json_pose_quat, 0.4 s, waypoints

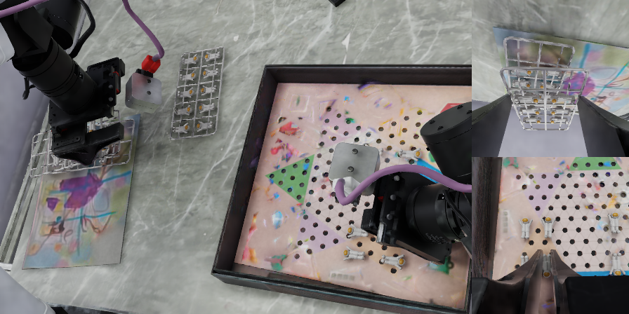R 218 -38 32, 4 85 -53, 100 -5 0, 11. L 323 399 60, -3 6 -100, -95 -33 1, 76. Camera 2 -200 718, 36 44 -82, 21 -90 -39
{"right": {"position": [0.218, -0.038, 0.032], "rotation": [0.334, -0.635, -0.602, -0.352], "gripper": 0.011}, "left": {"position": [0.323, 0.399, 0.060], "rotation": [0.015, -0.814, 0.580, 0.030], "gripper": 0.076}}

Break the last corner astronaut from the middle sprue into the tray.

{"right": {"position": [0.218, -0.038, 0.033], "rotation": [0.334, -0.634, -0.602, -0.353], "gripper": 0.000}, "left": {"position": [0.334, 0.406, 0.034], "rotation": [0.015, -0.767, 0.641, 0.008], "gripper": 0.036}}
